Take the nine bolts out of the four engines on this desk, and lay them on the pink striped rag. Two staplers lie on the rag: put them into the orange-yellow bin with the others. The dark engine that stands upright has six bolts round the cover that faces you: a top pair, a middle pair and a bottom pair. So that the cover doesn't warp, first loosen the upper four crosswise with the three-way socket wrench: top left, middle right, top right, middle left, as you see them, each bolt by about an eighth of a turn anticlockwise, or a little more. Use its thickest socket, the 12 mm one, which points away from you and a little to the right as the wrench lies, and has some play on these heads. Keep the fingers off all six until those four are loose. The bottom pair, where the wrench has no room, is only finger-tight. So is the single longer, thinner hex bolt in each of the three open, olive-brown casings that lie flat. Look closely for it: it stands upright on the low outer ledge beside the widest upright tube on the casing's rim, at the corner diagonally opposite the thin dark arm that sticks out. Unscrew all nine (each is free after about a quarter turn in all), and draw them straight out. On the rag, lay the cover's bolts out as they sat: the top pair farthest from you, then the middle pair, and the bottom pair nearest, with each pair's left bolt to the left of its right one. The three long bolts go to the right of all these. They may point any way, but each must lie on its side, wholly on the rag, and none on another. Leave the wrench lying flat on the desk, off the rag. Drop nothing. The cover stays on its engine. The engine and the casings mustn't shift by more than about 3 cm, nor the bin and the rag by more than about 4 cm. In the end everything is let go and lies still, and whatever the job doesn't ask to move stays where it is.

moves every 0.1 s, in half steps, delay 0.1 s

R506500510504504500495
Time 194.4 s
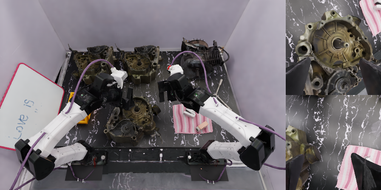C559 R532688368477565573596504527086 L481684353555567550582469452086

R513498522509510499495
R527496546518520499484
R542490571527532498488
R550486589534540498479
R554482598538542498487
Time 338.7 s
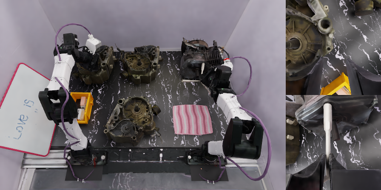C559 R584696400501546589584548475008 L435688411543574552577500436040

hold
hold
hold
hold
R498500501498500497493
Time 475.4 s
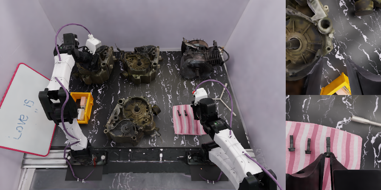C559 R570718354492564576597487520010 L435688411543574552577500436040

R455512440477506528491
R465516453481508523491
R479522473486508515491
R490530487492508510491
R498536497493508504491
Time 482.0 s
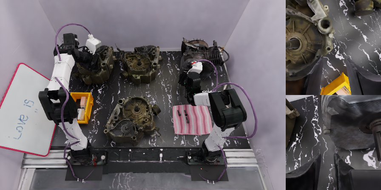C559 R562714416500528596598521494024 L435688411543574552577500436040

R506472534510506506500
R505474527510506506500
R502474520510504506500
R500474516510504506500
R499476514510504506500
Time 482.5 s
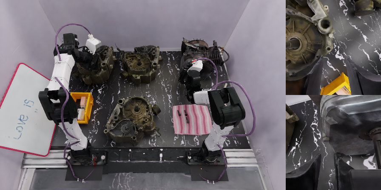C559 R563714419501528596598521493024 L435688411543574552577500436040

R499476514509504504500
R499474514510504506500
R501476513508504505500
R501480509506504503500
R501490506
hold
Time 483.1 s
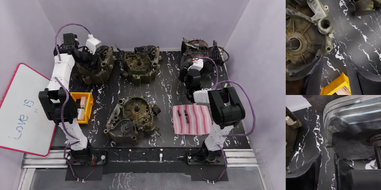C559 R563711421502524597597523492024 L435688411543574552577500436040

hold
hold
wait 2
R499502503
R499504505
R499504510
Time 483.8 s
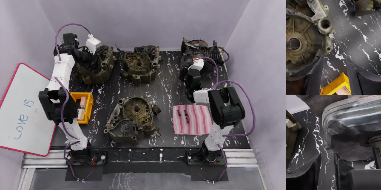C559 R563710421503523597597523491024 L435688411543574552577500436040

R501504513
R502504515
R500504516
R501506513
R502510511
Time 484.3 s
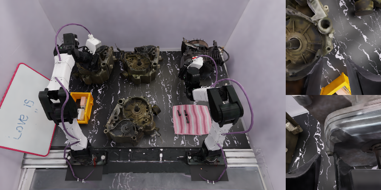C559 R563710425503522597597524491024 L435688411543574552577500436040

R502510503
R502510499
R502510496
R502510496
R502510496
R502510496
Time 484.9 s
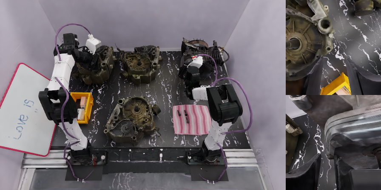C559 R563710425504522597597524491024 L435688411543574552577500436040

R501508497
R498506497
R497504499
hold
hold
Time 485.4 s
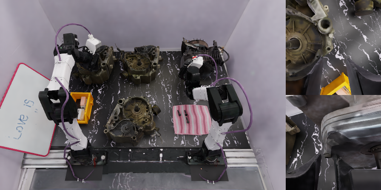C559 R564711425504524597597523490024 L435688411543574552577500436040

hold
hold
hold
R500500500501500502476
R500500500501500502476
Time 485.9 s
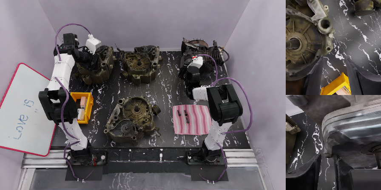C559 R563711425503524597597523491016 L435688411543574552577500436040

R500498500501500502485
R498496501503500501490
R498498501503500501490
R498498501503500501490
R498498501500500493490
R497496502500502484490
R497496502499502470490
R498498504498502457490
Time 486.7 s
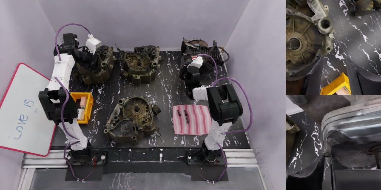C559 R564711425504524597598520491011 L435688411543574552577500436040

R498498504496504446490
R498498504494504443490
R498498504493504441490
R498498504493502441490
R497500502493502441490
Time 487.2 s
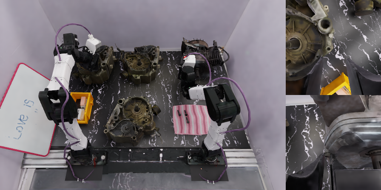C559 R563711425513524596599490490011 L435688411543574552577500436040

R497498502493500441490
R497500499492500440490
R496500498492500440490
R496500498493500446490
R497500495495500452490
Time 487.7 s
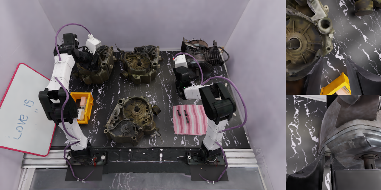C559 R563712425520522595590457491011 L435688411543574552577500436040

R497500495497500467490
R498500492497500479490
R496500489498500489490
R495500487499500494490
R495500487
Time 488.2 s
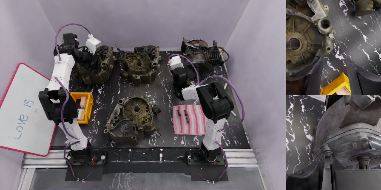C559 R563712424522520595584447492011 L435688411543574552577500436040

R495500487
R495502487
R495502487
R496502489
R497500490
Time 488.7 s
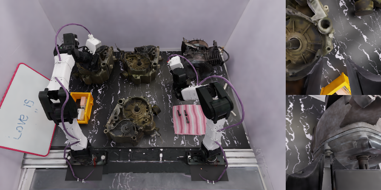C559 R563712424523520595583445491011 L435688411543574552577500436040

R499500494
R500500496
hold
hold
R499500487
R498500478
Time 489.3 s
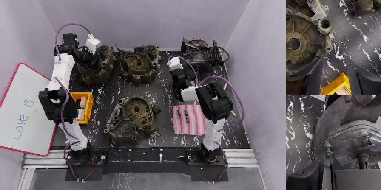C559 R562712423523520595583445491011 L435688411543574552577500436040

R497500464
R495500456
R495500445
R494500434
R495496424494500510490
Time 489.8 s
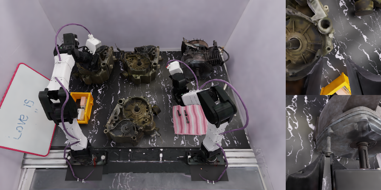C559 R560714413519523595582443497011 L435688411543574552577500436040

R501488418491500517490
R503484419488502523490
R501498416482498525490
R498518410473494525490
R498536406468492524490
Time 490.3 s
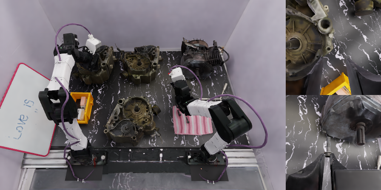C559 R559709397513529595588453503011 L435688411543574552577500436040

R496538403465490523490
R493538402463490524490
R492538400462490522490
R493540397462490522490
R495542394459490522490
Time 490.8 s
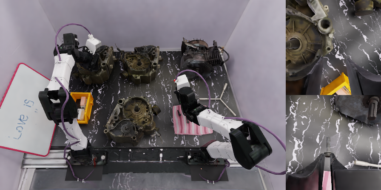C559 R557710379499544590593468516011 L435688411543574552577500436040

R497544393459490522490
R497542393458490520490
R496544391458488520490
R496544391458488520490
R496552395457490518490
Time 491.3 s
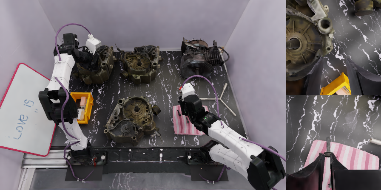C559 R555712361483556581595487529011 L435688411543574552577500436040

R496556403461492516490
R497558416463492512490
R502562441472496507490
R503556466480500502490
R504552484486502499490
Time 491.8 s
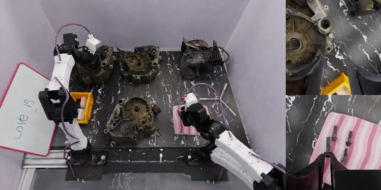C559 R554719348473565571593500536011 L435688411543574552577500436040

R503538494490504499490
R499526503496504500490
R498520508
R496518509
R498514508
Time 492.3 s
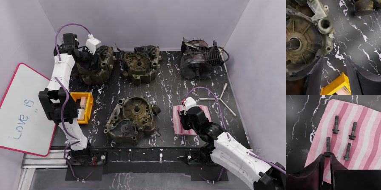C559 R555726346473568568593501536011 L435688411543574552577500436040

R498512508
R499514510
R498514508
R500510507
R498504508
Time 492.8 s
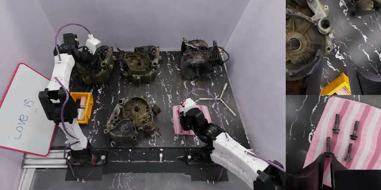C559 R554728346473568568593501536011 L435688411543574552577500436040

R501500509
R501502509
R501502506
R501502506
R503500505
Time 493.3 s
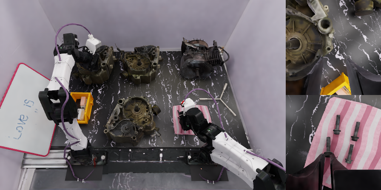C559 R554729346473568568593501536011 L435688411543574552577500436040

R503498505
R503496505
R505496504
R504498502
hold
hold
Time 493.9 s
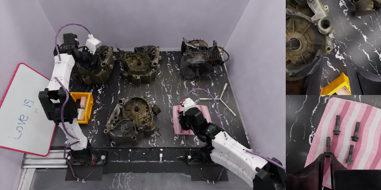C559 R554728346473568568594501535011 L435688411543574552577500436040

hold
hold
hold
R500498500500500500514
R500498500500500500514
R500500500500500500513
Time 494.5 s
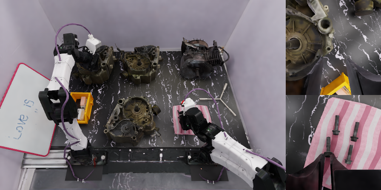C559 R554728346474568568594501535022 L435688411543574552577500436040

hold
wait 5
R500488500
R500476500
R511450514502504503500
R520424530504508507500
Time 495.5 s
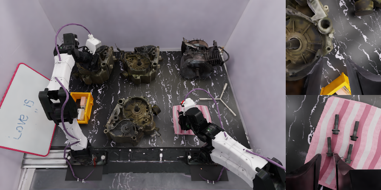C559 R555727346475569568594501534023 L435688411543574552577500436040

R535434551511512514500
R539462558510508517500
R541494562511506519500
R517500544509496515500
R510506548513492518500
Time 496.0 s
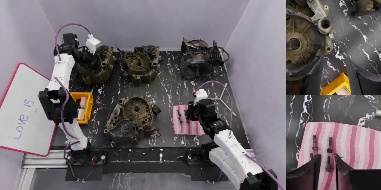C559 R567719359483561577599508515023 L435688411543574552577500436040

R511504554516494519500
R527500570520500523500
R516494558520498518500
R512492560522496517500
R514490564525498518500
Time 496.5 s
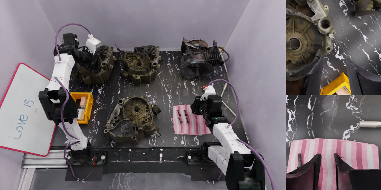C559 R574722369483556581598517509023 L435688411543574552577500436040

R527486577528504523500
R521488559522502517500
R517484560526502520500
R520470569530502519500
R532478581529506522500
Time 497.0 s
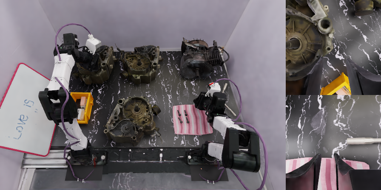C559 R581724379485548587597525503023 L435688411543574552577500436040

R523480563523504519500
R523460575529504518500
R528446586536506518500
R541454597536510521500
R529464573528506516500
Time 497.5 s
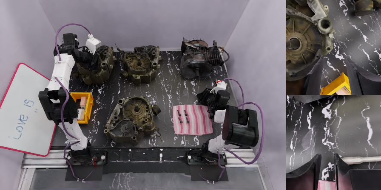C559 R590727390490540591593537494023 L435688411543574552577500436040

R528462572528506516500
R530456578531506517500
R540462588530510519500
R531472568524506516500
R520476558522504513500
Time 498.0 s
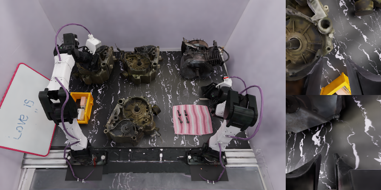C559 R598727403496530595587548488023 L435688411543574552577500436040

R515478554521502508500
R515484556518502508500
R513490546515500505500
R508490537513500502500
R505488532512498500500
